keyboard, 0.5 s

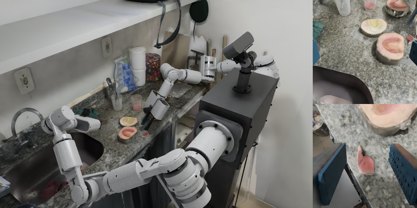R -62 880 1078, -46 86 -21, -40 0 92, 42. L -289 744 953, 30 53 79, 93 1 -36, 93. Camera 948, 0 56 83, 100 0 0

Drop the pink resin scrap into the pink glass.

R> d1 f51 i1
